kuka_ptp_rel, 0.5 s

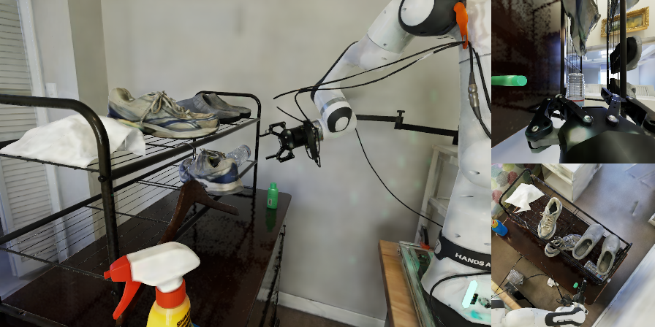R joints -23 12 -21 -128 97 115 -41, 570 -264 223, 85 40 -33, 35 4 94, 78. Camera 293 682 443, 33 -90 -28, -93 -35 5

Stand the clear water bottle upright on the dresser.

PTP_REL {A1 0.16, A2 1.61, A3 0.80, A4 1.79, A5 0.65, A6 0.55, A7 0.68}
GRIP(77.2)
